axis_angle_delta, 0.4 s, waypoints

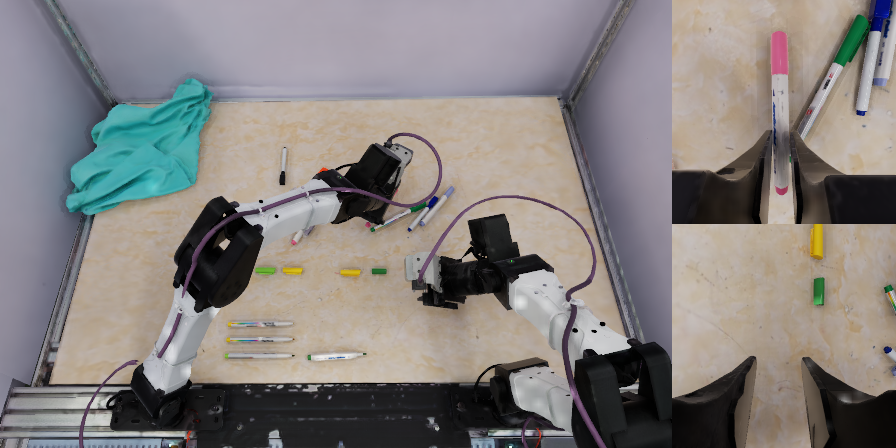R 207 -162 72, 16 76 -63, 97 0 24, 38. L 399 -90 46, 52 -36 -78, -56 -83 0, 12. Camera -156 -26 969, 49 2 -87, 0 -100 -3

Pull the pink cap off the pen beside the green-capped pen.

right position: 0.0 0.0 0.0; rotation: 0.89 0.13 0.43 0.1; gripper: 3.8
left position: -10.5 2.7 6.0; rotation: -0.24 0.15 -0.96 32.9; gripper: 0.0
